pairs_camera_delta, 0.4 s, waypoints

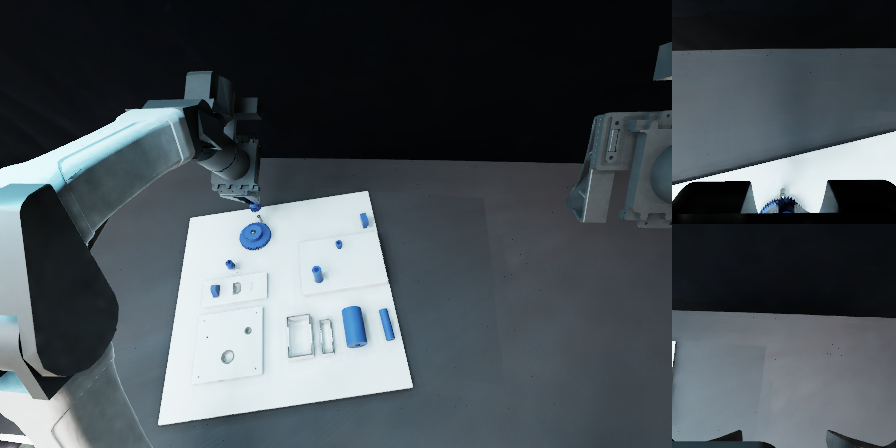R 309 -22 380, 12 -24 96, 99 1 -12, 73. L -159 -45 635, 13 12 98, 99 3 -13, 12. Camera 561, -9 -56 -82

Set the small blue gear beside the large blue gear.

R: position x=+0 y=+0 z=+0 rotation rx=-0.1 ry=+0.0 rz=+0.0 grip=+1 | L: position x=-1 y=+10 z=+13 rotation rx=-0.2 ry=-0.4 rz=-0.4 grip=-12
